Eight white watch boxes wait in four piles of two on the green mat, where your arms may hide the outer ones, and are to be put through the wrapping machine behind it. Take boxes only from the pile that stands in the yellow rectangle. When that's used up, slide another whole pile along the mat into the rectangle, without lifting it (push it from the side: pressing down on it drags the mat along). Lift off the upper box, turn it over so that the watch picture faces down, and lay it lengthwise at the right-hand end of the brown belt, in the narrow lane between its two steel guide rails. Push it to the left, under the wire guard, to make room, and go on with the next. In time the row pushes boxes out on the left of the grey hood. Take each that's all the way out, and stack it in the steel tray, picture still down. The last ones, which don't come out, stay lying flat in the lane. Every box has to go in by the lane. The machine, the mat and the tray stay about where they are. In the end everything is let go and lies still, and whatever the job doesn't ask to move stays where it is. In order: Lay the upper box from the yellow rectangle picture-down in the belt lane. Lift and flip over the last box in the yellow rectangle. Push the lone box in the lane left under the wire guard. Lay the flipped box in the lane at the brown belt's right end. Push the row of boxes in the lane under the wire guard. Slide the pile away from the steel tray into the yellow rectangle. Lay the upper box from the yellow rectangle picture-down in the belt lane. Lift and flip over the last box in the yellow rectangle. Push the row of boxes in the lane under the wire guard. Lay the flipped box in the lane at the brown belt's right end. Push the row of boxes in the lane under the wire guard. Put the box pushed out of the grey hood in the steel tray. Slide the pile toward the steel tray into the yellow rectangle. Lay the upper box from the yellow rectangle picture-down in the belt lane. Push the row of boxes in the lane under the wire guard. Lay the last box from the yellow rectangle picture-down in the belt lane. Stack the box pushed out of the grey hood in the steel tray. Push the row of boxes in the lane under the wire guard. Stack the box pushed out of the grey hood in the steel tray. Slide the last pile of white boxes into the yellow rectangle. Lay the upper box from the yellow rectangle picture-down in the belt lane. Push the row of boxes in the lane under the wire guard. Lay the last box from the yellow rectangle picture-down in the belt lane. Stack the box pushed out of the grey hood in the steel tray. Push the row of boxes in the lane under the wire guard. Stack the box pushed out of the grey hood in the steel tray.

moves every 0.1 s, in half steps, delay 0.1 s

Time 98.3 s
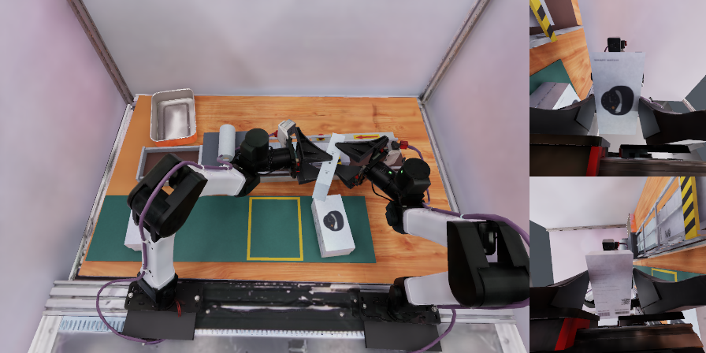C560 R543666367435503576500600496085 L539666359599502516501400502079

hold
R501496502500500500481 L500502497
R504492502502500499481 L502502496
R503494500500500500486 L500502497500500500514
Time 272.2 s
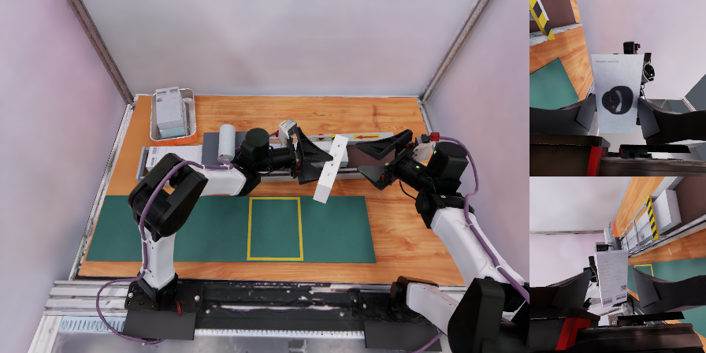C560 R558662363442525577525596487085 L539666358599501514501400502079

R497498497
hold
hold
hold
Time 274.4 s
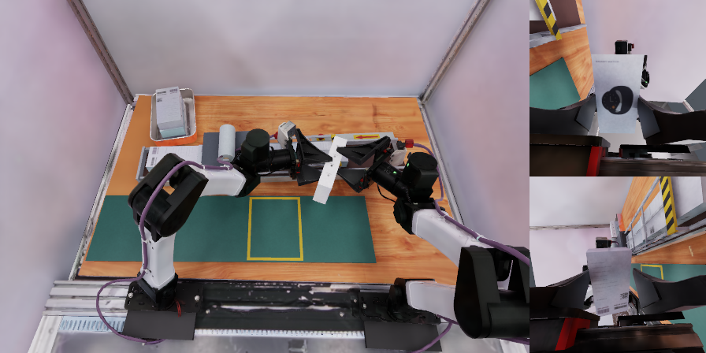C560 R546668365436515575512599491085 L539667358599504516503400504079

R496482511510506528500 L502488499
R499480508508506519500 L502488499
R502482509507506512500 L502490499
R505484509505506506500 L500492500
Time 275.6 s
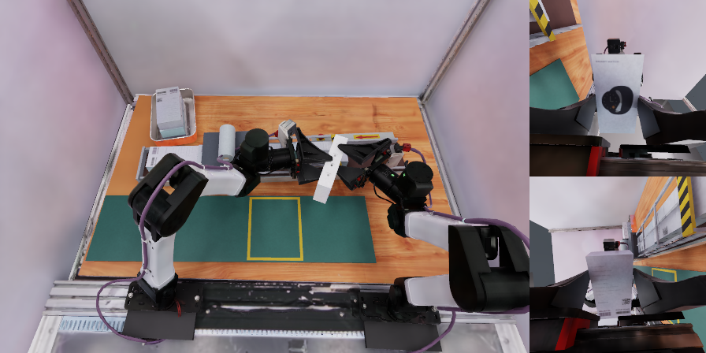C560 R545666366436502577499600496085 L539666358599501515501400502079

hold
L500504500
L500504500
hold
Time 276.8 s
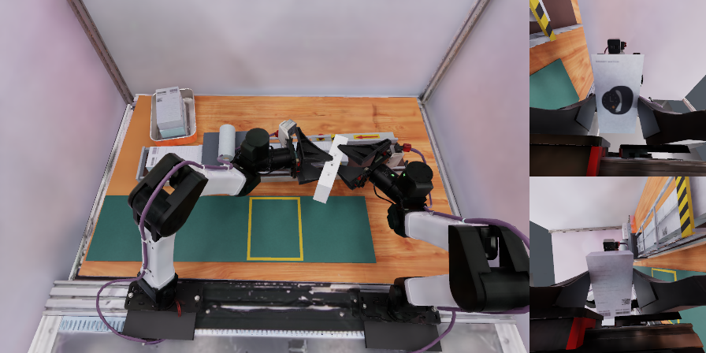C560 R545666366436503577499600495079 L539666358599502515501400502082

R499498498500500500488 L498500504
R506498501 L495500507
R510500502500502500490 L493502511500496500500
R523508510496508498490 L482504525498492501500
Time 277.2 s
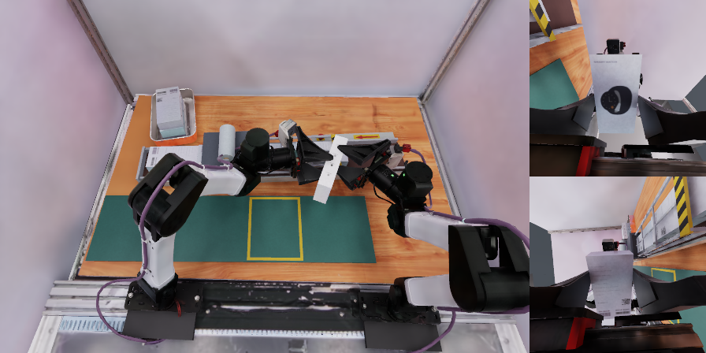C560 R545667366436503577499600495079 L539666358599502515501400502085

R534516514489512496490 L470508539497486503500
R549530519478518489490 L452514552490478510500
R559544525468522482490 L437520556485470517500
R561542525463526476490 L420514547482462525500
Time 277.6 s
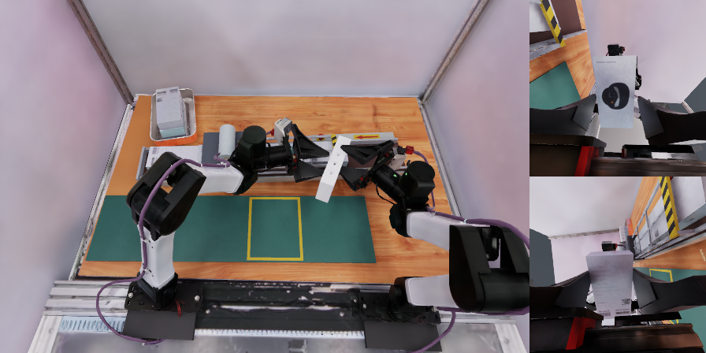C560 R549670367440510580500599488079 L535666363598504519503400504086

R558522528465526472490 L410518529478458533500
R557504529469524468490 L406528511473456540500
R558498528468524467490 L403540504470456545500
R560506526465524466490 L399554505466454548500
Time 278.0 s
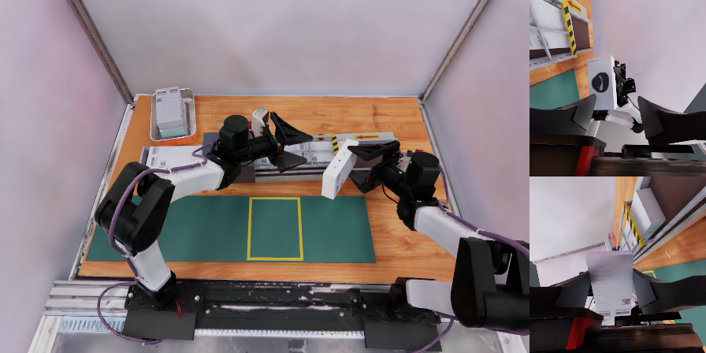C560 R556676371453532582509595469079 L523659368592512537510401510086

R562510522462526466490 L394564506463454550500
R562510519462526466490 L393578504462452549500
R562510519461526467490 L393586501462452549500
R562516519460526466490 L392592500462452549500
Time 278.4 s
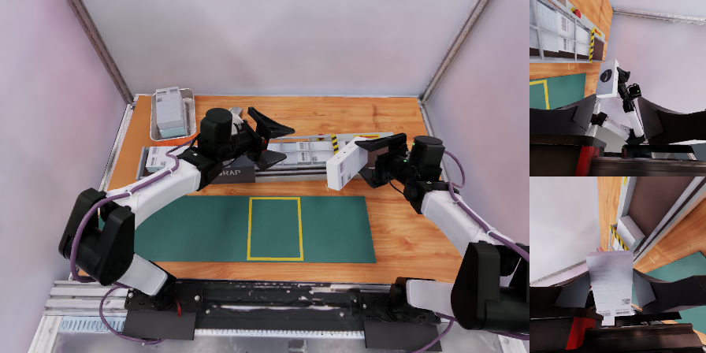C560 R564678375469552579518585451079 L510656370579529553521405522086

R562520517458526467490 L388596498463454550500
R561520515456526468490 L385596498463454550500
R563516514458526467490 L384592496465454549500
R561512512458526467490 L385582495466454548500
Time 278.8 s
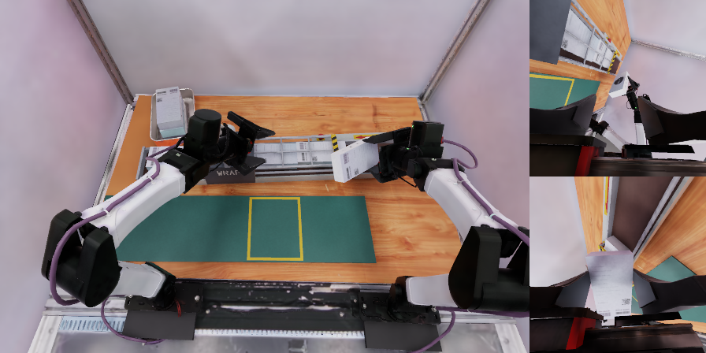C560 R572682378487571569522570432079 L496662370560549563530413539086

R559512509457526465490 L385570495468454546500
R555510504455524467490 L387560496471454547500
R557510503454526465490 L384556496471452547500
R558508499454526465490 L383558492468452546500
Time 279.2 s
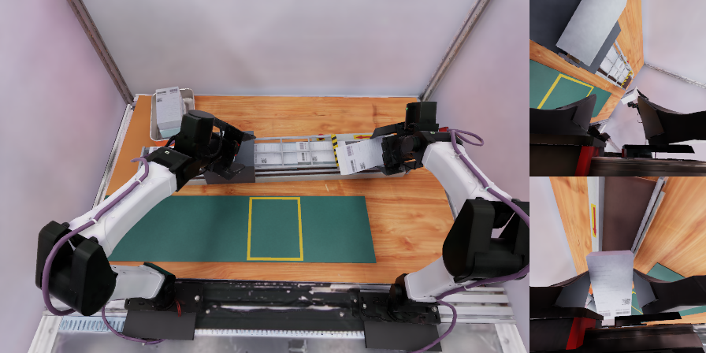C560 R580685382507584554523551417079 L482667370537565567535424554086

R559508494452528466490 L380558489467450545500
R559506494452528466490 L378558488467450545500
R557504495455528467490 L378560485467448545500
R557506498455528467490 L378564485465450546500
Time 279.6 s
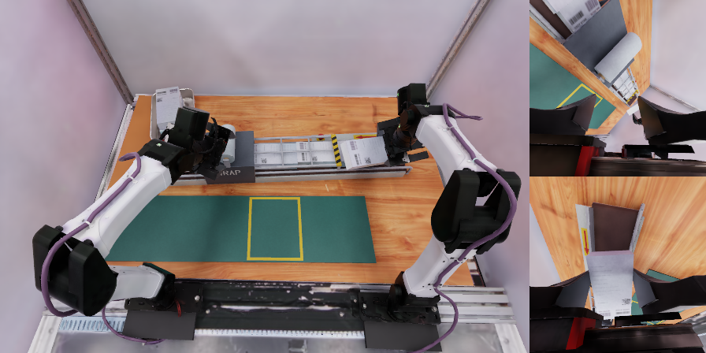C560 R587688386524591534520530407079 L468669371512574566534435568086

R554508497455528467490 L378566483464450547500
R552514504459526469490 L378568483464450547500
R549518507462524469490 L378568480466450548500
R541518506469520474490 L379570477466450548500
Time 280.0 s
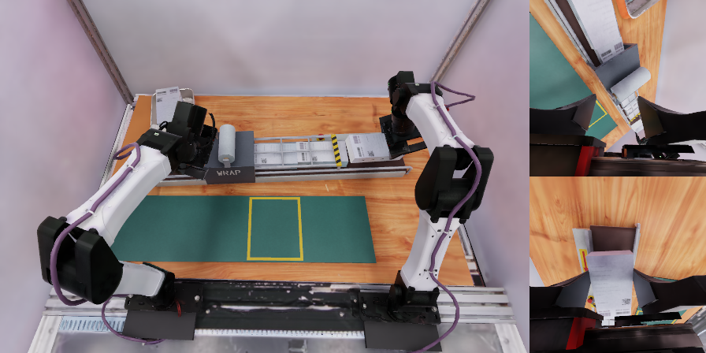C560 R594692392538591515511511401079 L454673372487581558527447580086

R535514508477516478490 L379570474466452548500
R525500493482512484490 L379568474466452548500
R518486481487508487490 L381566473466452548500
R513476474490504490490 L385562475468454546500
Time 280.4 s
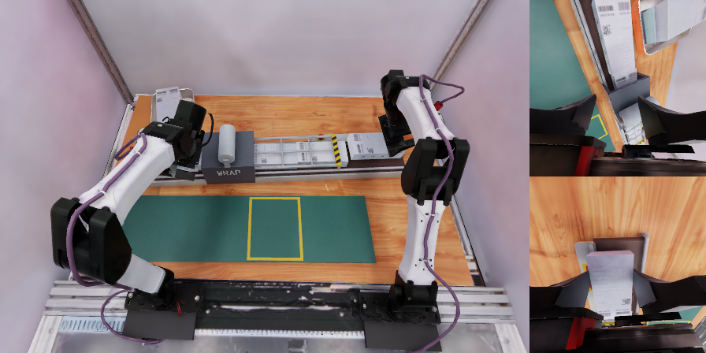C560 R597698398545589505505503400079 L441680372463582544517460590086

R511474476492504491490 L389558477470454545500
R512474480494502492490 L395554482471458541500
R512474483495502491490 L405550487473462537500
R509476485497502493490 L427538482477474532500
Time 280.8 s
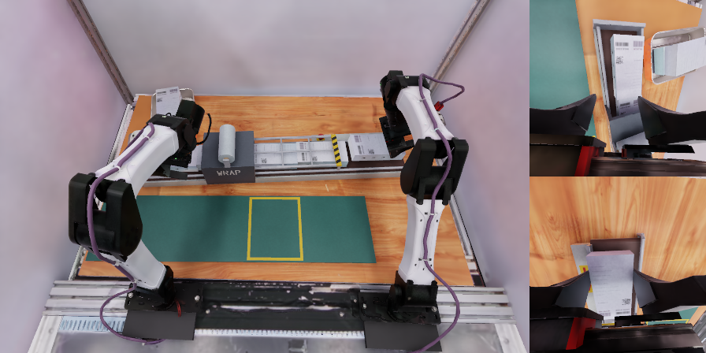C560 R598697396546589502504501400079 L429687374445579528503469595086

R507484487496502495490 L444534488479482525500
R502490490 L460528491481488521500
R501492494 L465526498483492517500
R499496498 L467530494481492515500
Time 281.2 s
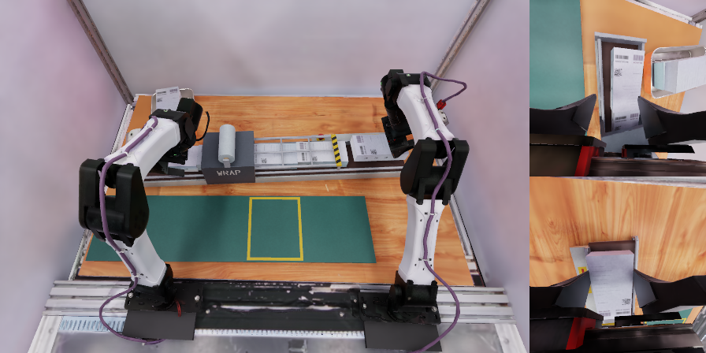C560 R599695395549587500503498400079 L424690378439577521496471595086

R498496501 L469528484481494515500
R498496501 L472526484481496515500
R498496501 L473524486481496515500
R498496501 L473526489481496515500
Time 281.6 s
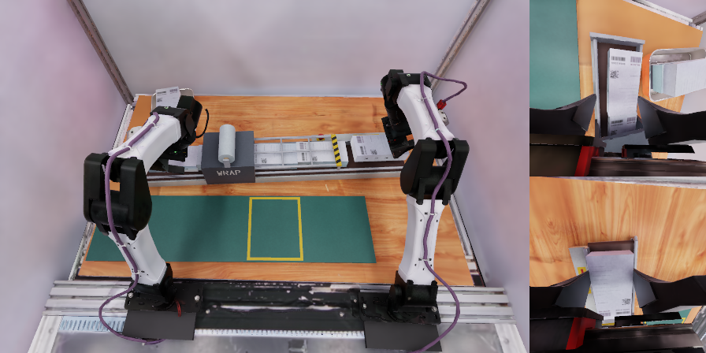C560 R599695394549587500503498400079 L423691380439577520495471596086

R498496501 L473526489481496515500
R498496501 L473528486480496514500
R498496501 L474524480481496515500
R498496501 L474522474481498515500
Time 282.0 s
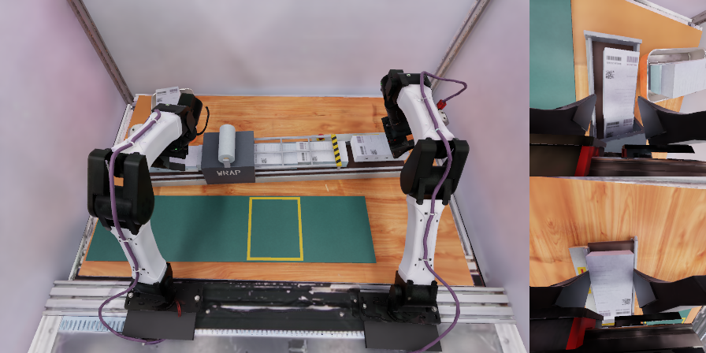C560 R599695394549587500503498400079 L423692383439577519494471596086

R498496501 L476522470481498515500
L475522469480498514500
L475522469481498515500
L475522469481498515500
L479520471482498512500
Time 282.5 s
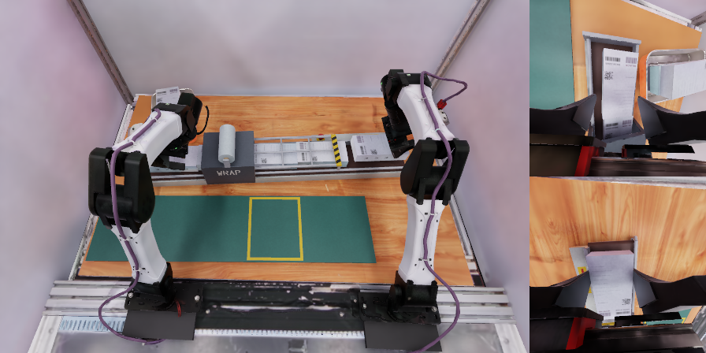C560 R599695394549587500503498400079 L422692383438576519494472596086

L483518473485498510500
R499504498 L490512478489500506500
R499506498 L494506487493500503500
R499506498 L498504491
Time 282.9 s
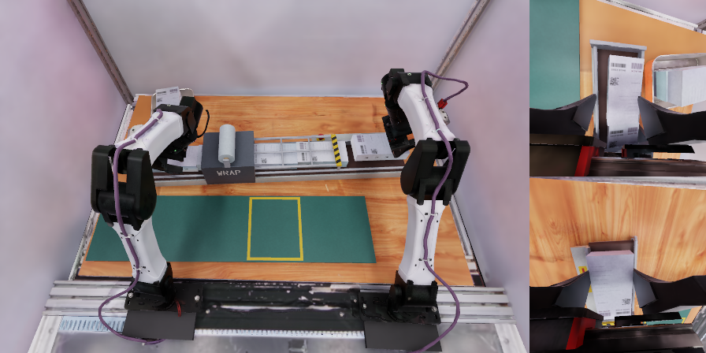C560 R599694395549587500503499400079 L420694381434574514495477597086

R499506498 L501502494
R499506498
R499504498
hold
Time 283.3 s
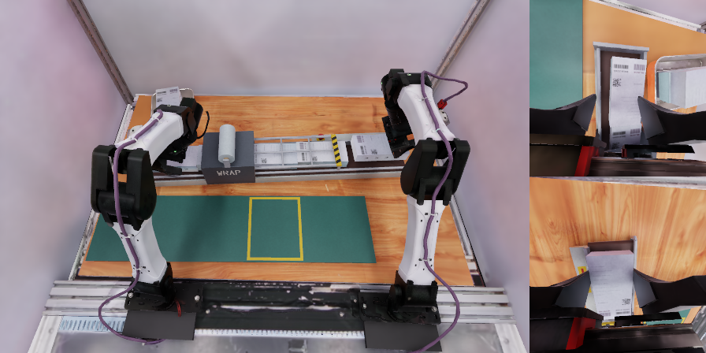C560 R599694394549587500503498400079 L419694380433573512495479598086

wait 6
R499510506501498502490 L510504510503502497500
R501518507504498505490 L518508519505502496500
R499532508504500505490 L520512525
R501538507505500506490 L522516531503504497500
R502532506504500505490 L525514537506504498500
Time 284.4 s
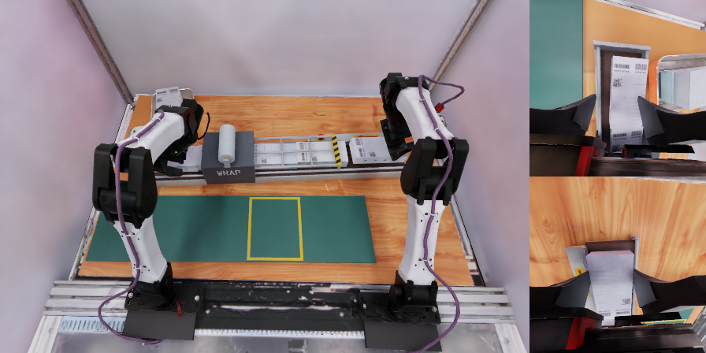C560 R598699394548588499503497400079 L419697379433573511495481598086

R504528505 L528508544507504497500
R504514505503500503490 L532502549510506497500
R506508501 L533502550512506496500
R507500502501500502514 L531502542512504496500
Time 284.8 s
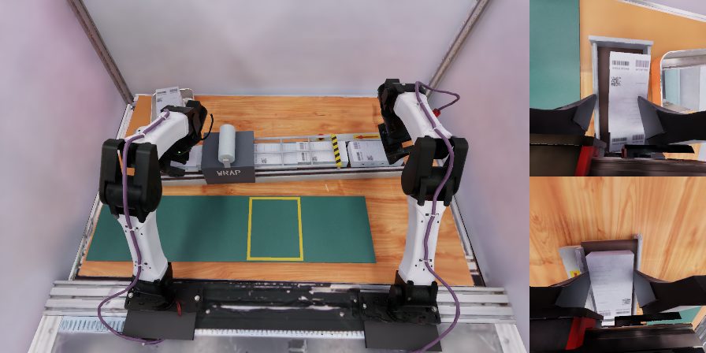C560 R598703394547588500503498400079 L420699381432573509496484599086

R505494503501500502507 L529502539512504493500
R513498503497496513506 L527502537512502493500
R518502501493490523500 L527502537514502492500
R539500504495490535500 L527502537514502492500
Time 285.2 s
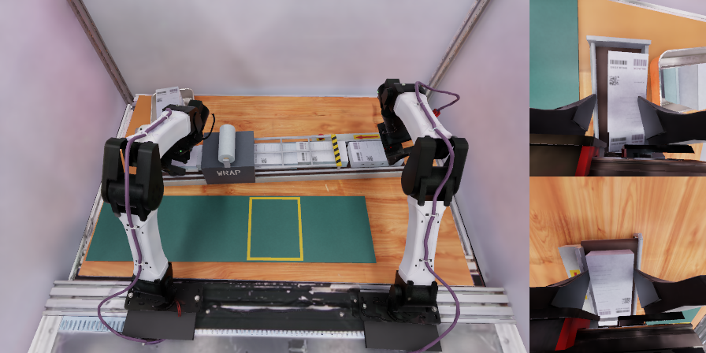C560 R597703394545589500504498400085 L421699382431572509497485599086

R562500501495494542500 L528502534514502492500
R574504499494498541500 L525502531511502491500
R573514498493500536500 L521502526511502491500
R546532499491498530500 L520502522509502492500
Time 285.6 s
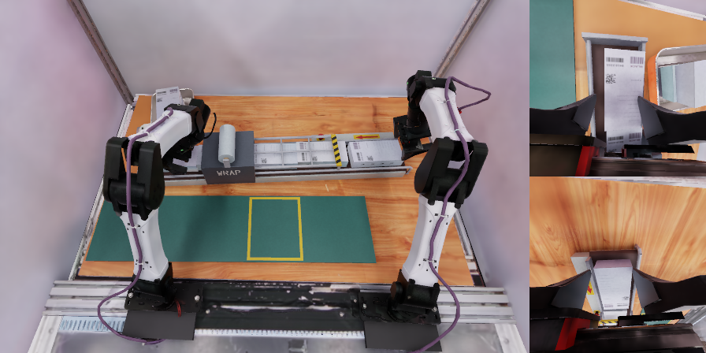C560 R608698396531595504504502400085 L422699384432572511498482598085

R522544495489496524500 L513500513506500495500
R504548492489496522460 L503502497493500498500
R498546494491496520460 L490500485482500499500
R497538497493498516461 L486498480476500502500
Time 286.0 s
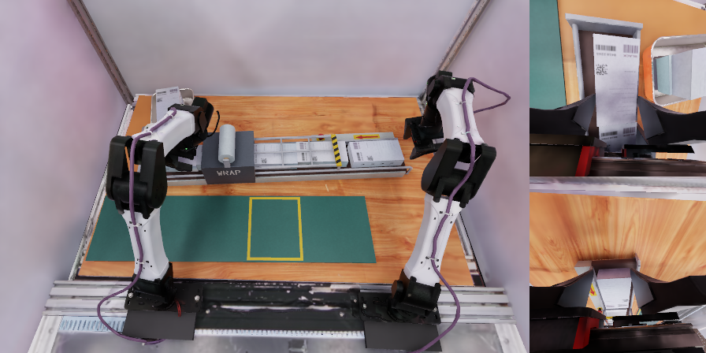C560 R613700396521598502503502400061 L425701387435575515498479598085

R500536497493498511489 L485498479472498500500
R506534498493500508493 L486498476467500501500
R509530495494500505500 L485498471460500501500
R509530495494500505500 L483504475460498501500
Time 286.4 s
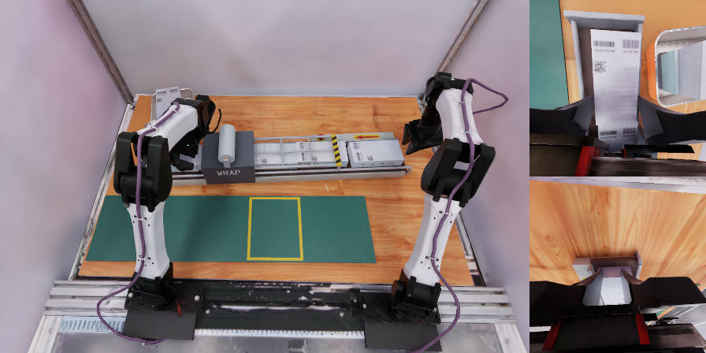C560 R611701396517598502504502400036 L426702388436577508499489599086

R509530495494500505500 L482514478458498503500
R509528495494500505500 L482520481467498501481
R506522498495500504500 L479526484474500500481
R501508502 L479524484484498503485
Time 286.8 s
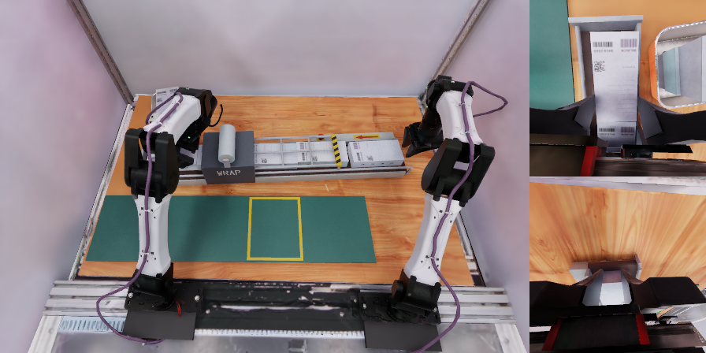C560 R612704395515599499504499400036 L427701389436577498499501600081

R500500500500500500500 L500500500500500500500
R500500500 L500500500
hold
L497502497500500500514
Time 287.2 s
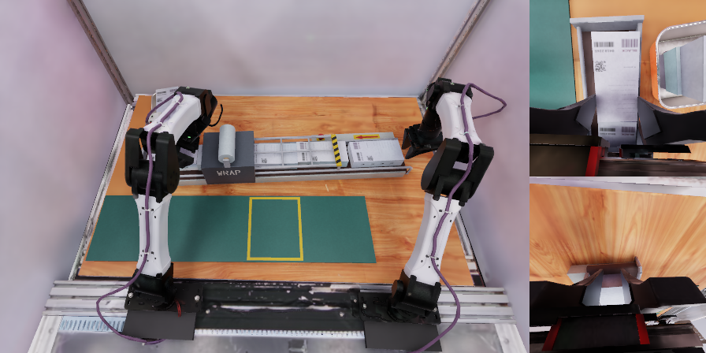C560 R613706395515599499504498400036 L427701388436577498499502600080

L497480497501500502488
L497458497505500503487
L494440492507500505487
R499500496 L492422491507500505488
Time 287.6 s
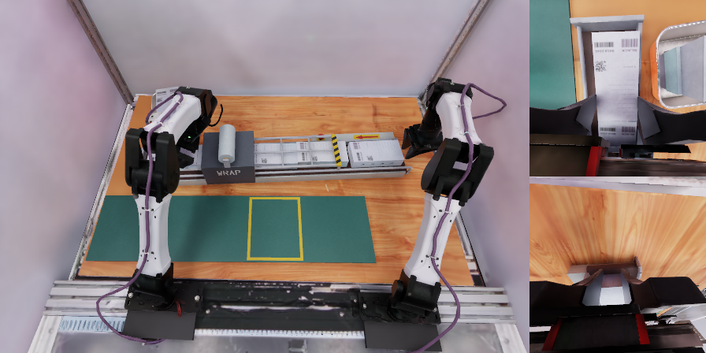C560 R613706395515599499504498400036 L427701388436577498499502600079

R499500496 L490404488506502508488
L486388486506504508488
L482380497511510507490
R501494502 L479374509516516507490
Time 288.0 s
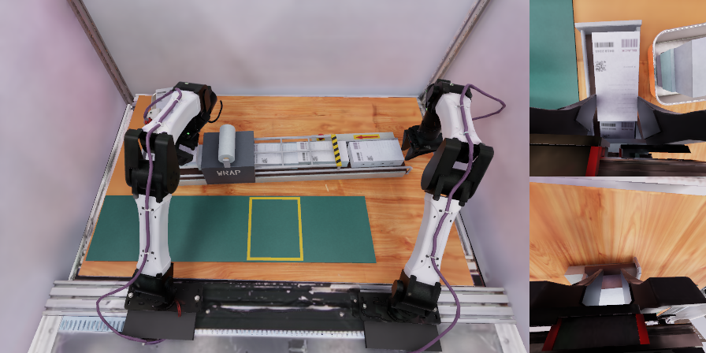C560 R612706394514599497504497400036 L427697388436577497499502600079

R501494502 L479366528518532506490
R501494502 L476364537515544506490
R501494502 L471368547512552508490
R501492502 L466376548509558511490
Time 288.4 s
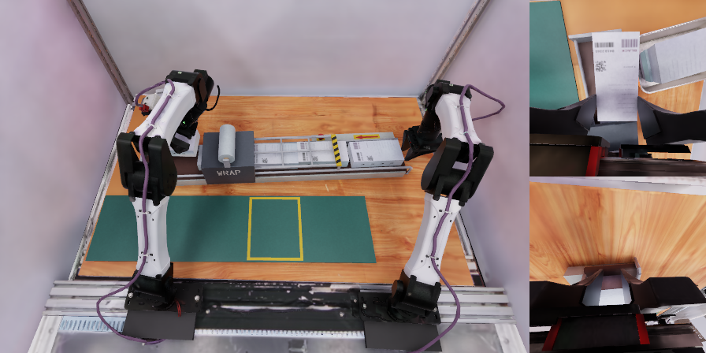C560 R612707394514599497504496400036 L428685394438578511512495599079

R501492502 L463398543504560512490
R501492502 L456414538502560512490
R501492502 L456420544504560512490
R501492502 L459424548509562511490
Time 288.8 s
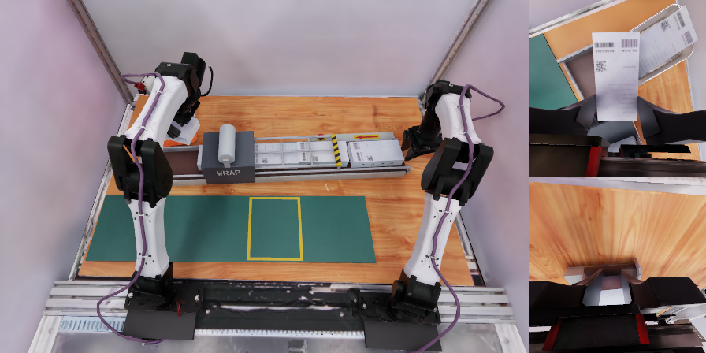C560 R612707394514599497504497400036 L427678402444578528539495592079

R501492502 L462440549507562512490
R501492502 L465454549507564512490
R501496502 L466450556510564512490
L467440565514564512490
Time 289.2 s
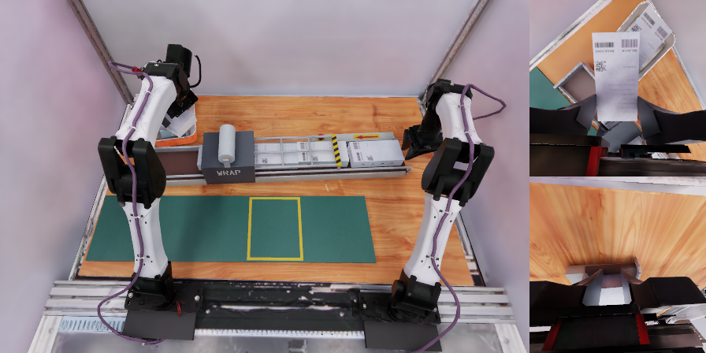C560 R612706394515599498504497400036 L424677410454578542564496577079

L465436559514562512490
L465442549512562511490
L464452542506560511490
L466460538503560510490
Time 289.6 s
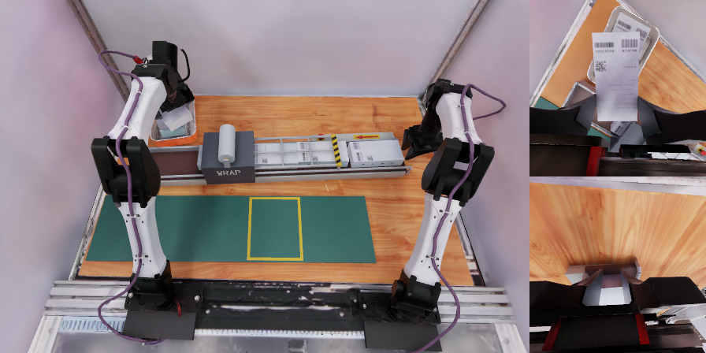C560 R612706394515599498504497400036 L421676417467578553583497555079

L465468539502556509490
L468480534501552507490
L472484525501542507490
L474482519502532506490
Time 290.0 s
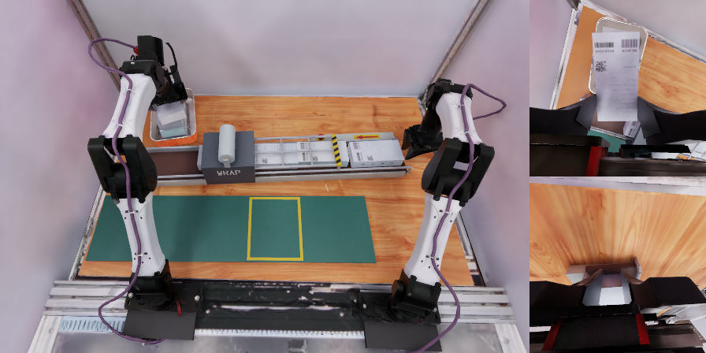C560 R613706395515599498504498400036 L418676422481579558594499533079

L476476514505522506490
L477470516507516505490
L473468517509514505490
L470470517509512505490
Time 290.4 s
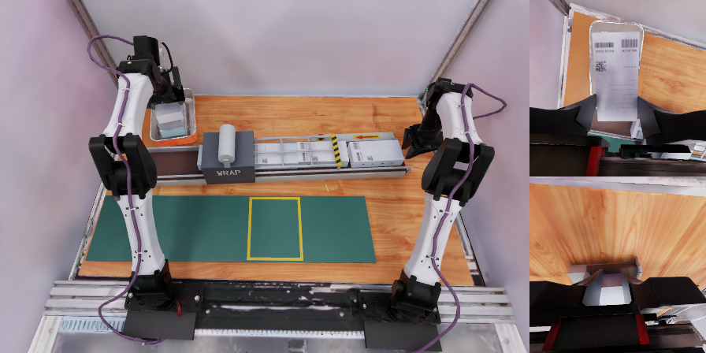C560 R613705395515599499504498400036 L417677425487580559598500522079

L470470511508508504490
L475468510508504504490
L478466508510502502490
L481466502508502504490
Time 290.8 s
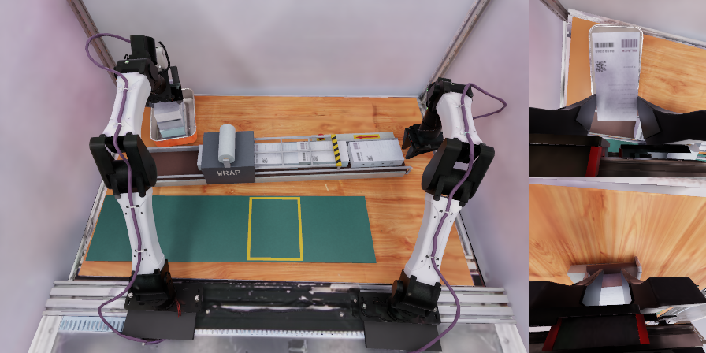C560 R613705395515599499504498400036 L416678426489580560598500518079

L480466501508500504490
L480466501508500504490
L481466502508500504490
L486468501508500504490
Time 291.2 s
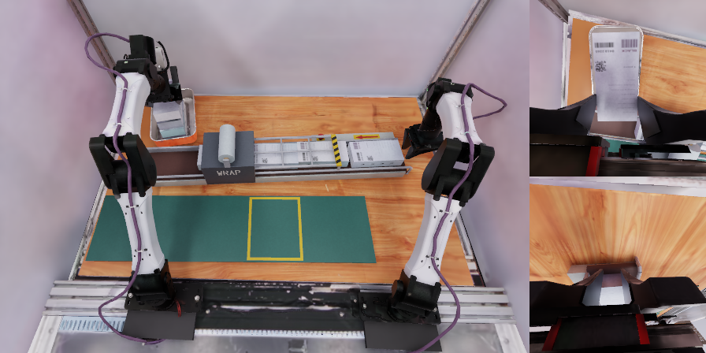C560 R613705395515599499504498400036 L415678426489580560598500518079

L491468502508500501490
L501472502508500501490
L504474502507500499490
L504474502507500499490
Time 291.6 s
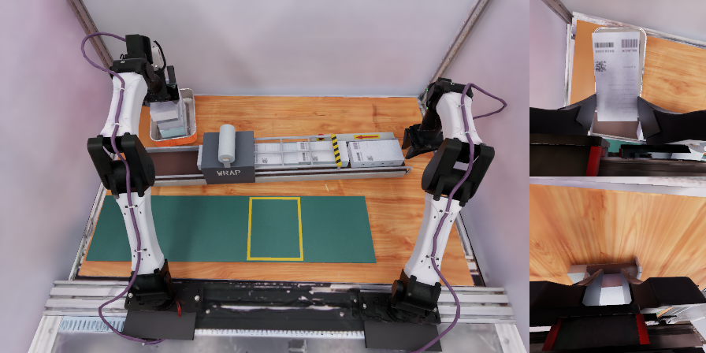C560 R613705395515599499504498400036 L413677426488579560598501518079

L503482503
L503492503
L503502503
L501508502
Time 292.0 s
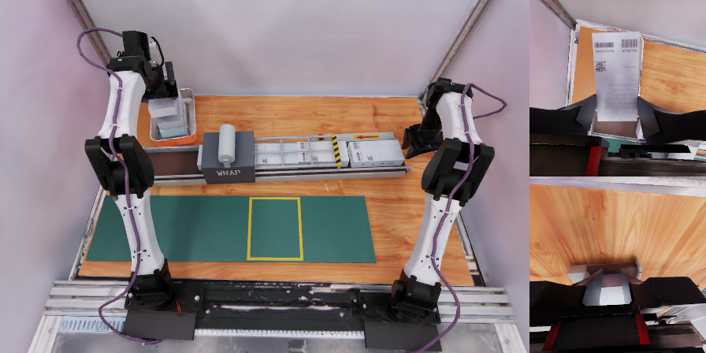C560 R613705395515599499504498400036 L413673426488577563598500518079

L503510500
L502510499
L502510499
L502510499
L502510499
L500510497
L499508498
L500508497
hold
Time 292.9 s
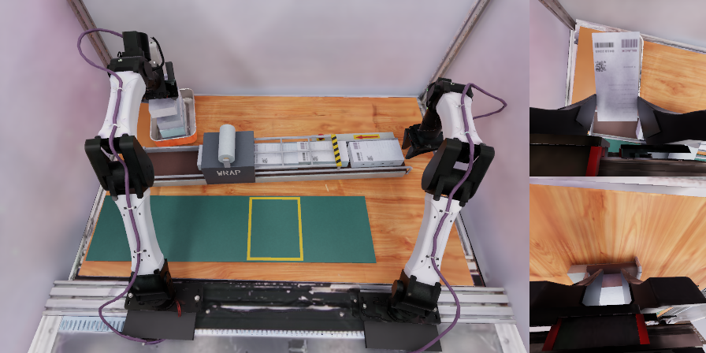C560 R613705395515599499504498400036 L413673426489577563598500518079

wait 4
R491496502500500503500 L503498507504504502490
R484488503501500504500 L508496514510508502490
R476484502502500509500 L507508515510508502490
R469484494500502513500 L503512513510508502490
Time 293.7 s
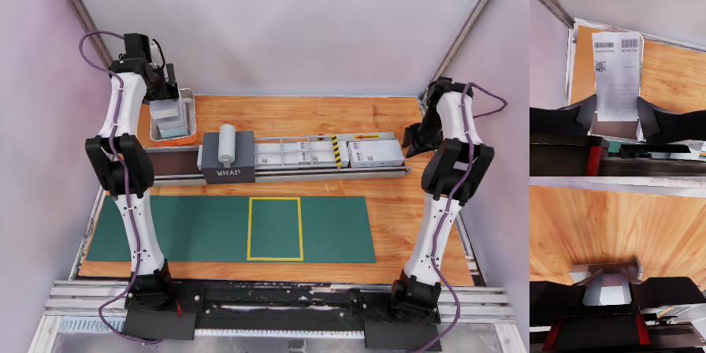C560 R613705396515599500504499400036 L413676427489577563598500517079

R461486496501502514500 L499512511507504502490
R452488500503504516500 L498512507505502503490
R444488504504504515500 L498500504505502503490
R437486502504502515500 L498494501
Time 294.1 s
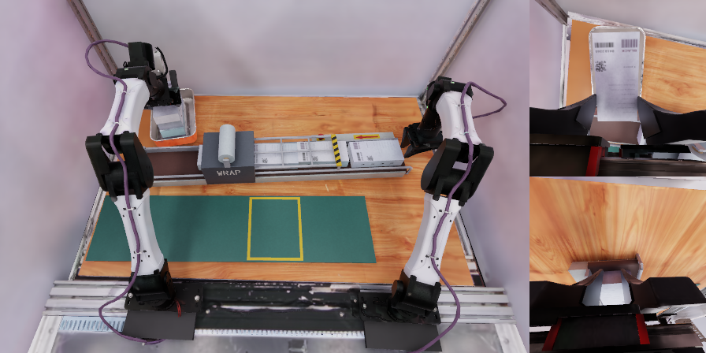C560 R611704396512599500504499400036 L414682427490577563599499517079

R433488497504502515500 L497490503503502503514
R429486495504502515500 L497488503503502503507
R423478497504502515500 L497488503500502503506
R419472501506502513500 L498490501
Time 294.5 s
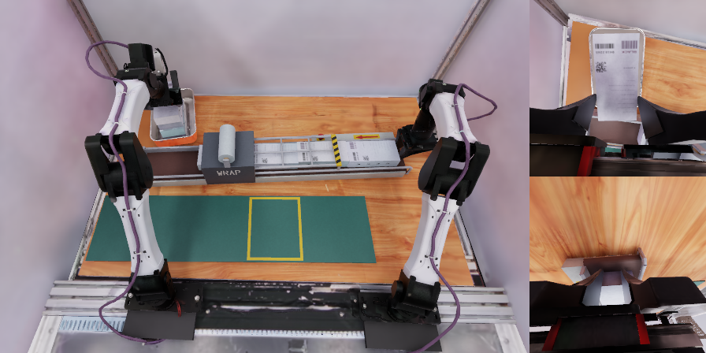C560 R607706395511599498503498400036 L414682427490577564599499517085

R405474500505502516500 L498482488
R392474497505500516500 L500478477494500502500
R384474496505500519500 L502470465493496501500
R383474495504500520500 L504462453491494502500
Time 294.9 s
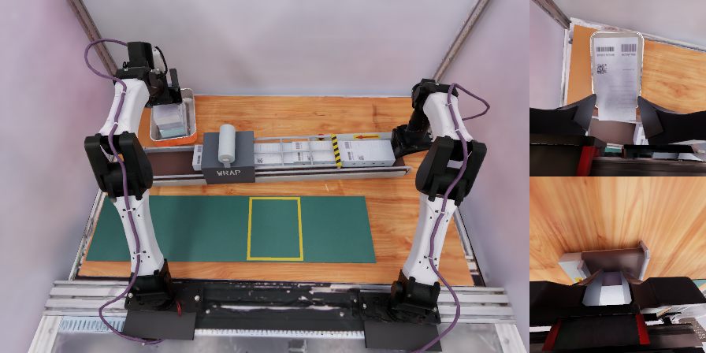C560 R602706395513599498502498400036 L414680427490576565599499517085

R383472495504502520500 L500454456500482500500
R383474489502502519500 L500450459508472501500
R378476485501502520500 L501474450507458499500
R375478482501502520500 L501490448509450498500
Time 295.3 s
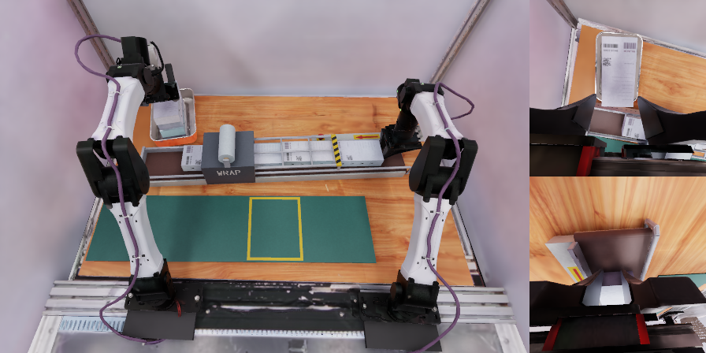C560 R593706396513599499502498400036 L414671422486574566597497523085

R374478484499502521500 L500510443507444497500
R377478484499502521500 L497522438507438497500
R376476487502502522500 L494528435509436498500
R379476487500502523500 L493530437509434498500
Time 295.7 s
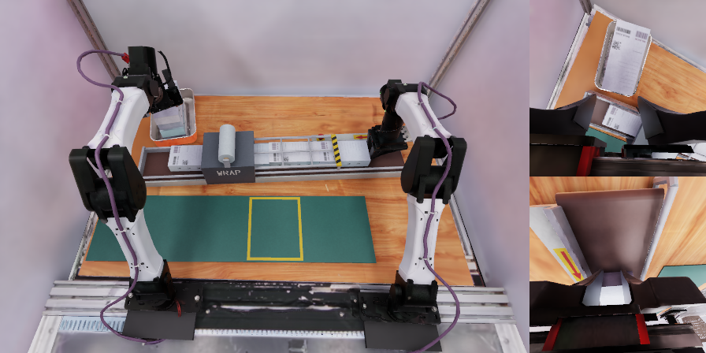C560 R582707395512599498502498400036 L416672413473572564589494545085

R381476486499502521500 L493536428506434501500
R381474486499502521500 L491540422501434502500
R398474488501502520500 L488536438498448504500
R398476488501502520500 L487536436498448504500
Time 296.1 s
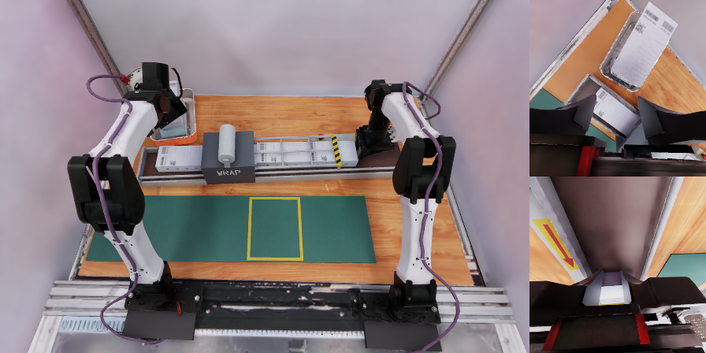C560 R572706395512599498502498400036 L417676403458571557574490567085

R400476488501500520500 L486538429498446504500
R407478487501500520500 L487546413497442505500
R406478486501498520500 L488546409495440507500
R419478488501498520500 L488546409495438507500
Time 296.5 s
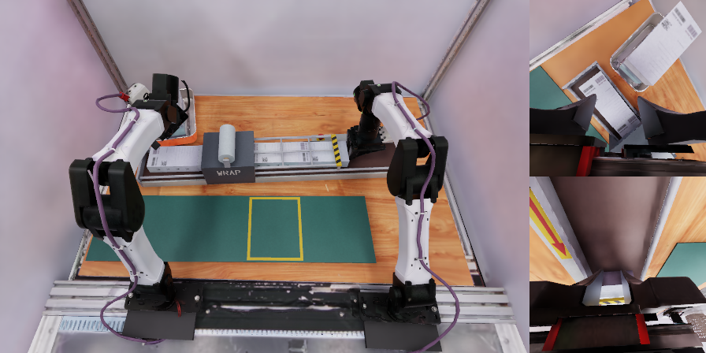C560 R566706394512599499502498400036 L418680396448570549557486581085

R434480489498498520500 L486548409493436508500
R454476488498496517500 L485548404492436506500
R470474485498494517500 L484544400492436509500
R492474483496492514500 L486544400493438508500
